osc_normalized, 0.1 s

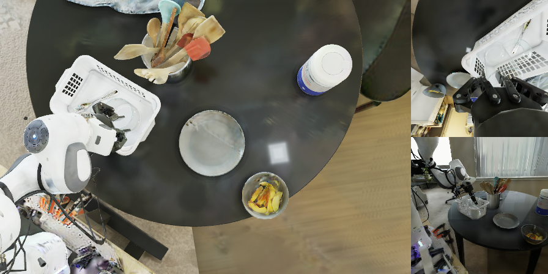R 463 6 137, 32 -20 -93, 52 86 0, 36. Camera 506 -248 1385, 5 4 -100, 57 -82 0

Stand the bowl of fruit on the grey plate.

[0.000, 0.000, 0.000, -0.003, -0.003, -0.002, 0.17]
